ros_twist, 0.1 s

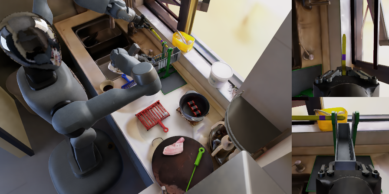R 601 67 389, 80 -3 -60, -4 -100 0, 50. L 693 274 482, 71 -5 -71, 71 -4 71, 10. Camera 57 -670 1413, 29 45 -84, 84 -54 0

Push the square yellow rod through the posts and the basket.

right_twist: {linear: {x: 0.000, y: 0.000, z: 0.000}, angular: {x: 0.00, y: 0.00, z: 0.00}}
right_gripper: {position: 0.010}
left_twist: {linear: {x: 0.001, y: -0.022, z: 0.000}, angular: {x: 0.00, y: 0.00, z: 0.00}}
left_gripper: {position: 0.000}
